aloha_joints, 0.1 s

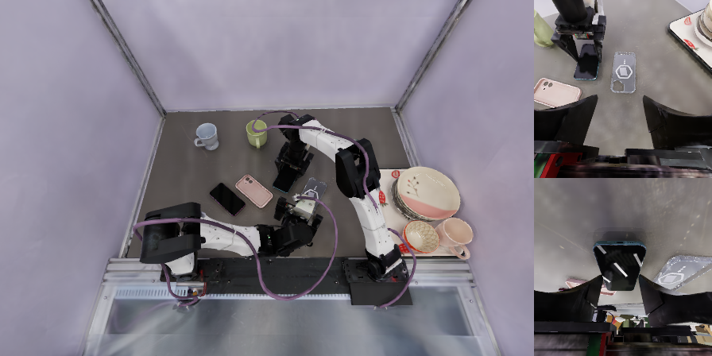R joints 31 136 115 -66 -2 58, 366 -34 33, 0 7 -100, -46 -89 -6, 72. L joints -82 97 44 20 -50 -24, 178 -66 97, 83 -42 -36, -46 -89 -4, 89. Camera -110 17 857, 48 4 -87, 1 -100 -4
[-1.427, 1.699, 0.770, 0.343, -0.871, -0.423, 0.99, 0.545, 2.374, 2.011, -1.154, -0.042, 1.020, 0.79]

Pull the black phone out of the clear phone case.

[-1.427, 1.706, 0.769, 0.336, -0.865, -0.420, 1.00, 0.532, 2.397, 1.981, -1.143, -0.016, 1.025, 0.63]
